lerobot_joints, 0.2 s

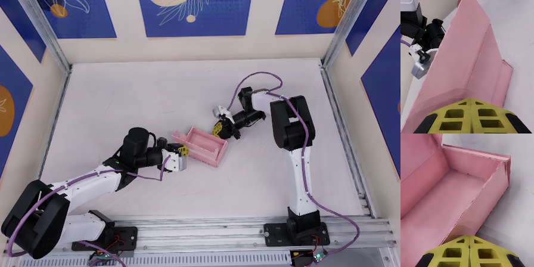R joints 14 137 93 -54 -63 -80, 367 -59 24, -27 85 -45, 95 17 -25, 0. L joints -32 72 26 19 33 62, 243 43 137, 34 -85 -40, -76 1 -66, 0. Camera -178 -5 964, 51 0 -86, -2 -100 -1
{"right_j1.pos": 13.9, "right_j2.pos": 136.6, "right_j3.pos": 93.3, "right_j4.pos": -53.5, "right_j5.pos": -62.7, "right_j6.pos": -80.3, "right_grip.pos": 0, "left_j1.pos": -32.1, "left_j2.pos": 72.0, "left_j3.pos": 26.2, "left_j4.pos": 18.7, "left_j5.pos": 32.9, "left_j6.pos": 61.9, "left_grip.pos": 0}

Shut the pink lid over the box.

{"right_j1.pos": 13.9, "right_j2.pos": 136.6, "right_j3.pos": 93.3, "right_j4.pos": -53.5, "right_j5.pos": -62.7, "right_j6.pos": -80.3, "right_grip.pos": 0, "left_j1.pos": -32.4, "left_j2.pos": 79.7, "left_j3.pos": 33.0, "left_j4.pos": 18.1, "left_j5.pos": 32.5, "left_j6.pos": 55.1, "left_grip.pos": 0}
